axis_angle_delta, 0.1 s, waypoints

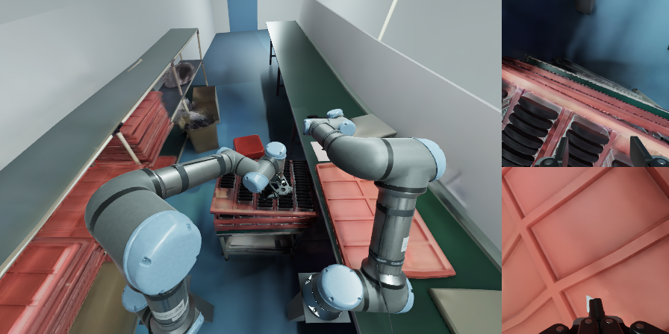R 596 -556 90, -35 -32 -88, 47 75 -46, 1. L 377 -132 128, 0 0 -100, -39 92 0, 59. Camera -110 -53 902, 66 2 -75, -1 -100 -3

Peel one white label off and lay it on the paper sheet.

right position: 12.2 1.7 -0.2; rotation: 0.19 -0.42 0.89 13.4; gripper: 0.0
left position: 0.0 0.0 0.0; rotation: -0.88 -0.23 -0.42 0.4; gripper: 6.0
